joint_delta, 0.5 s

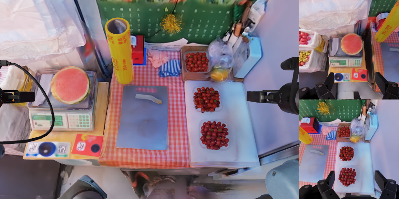R joints -72 -53 -110 -78 83 15, 372 -358 598, 50 2 -87, 2 -100 -1, 88. L joints -46 -54 -111 -84 73 41, 374 371 577, 47 1 -88, 0 -100 -1, 87. Camera 93 -6 1147, 43 -3 -90, 0 -100 3

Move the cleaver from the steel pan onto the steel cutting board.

R505455411651578362492 L507427399679483508500
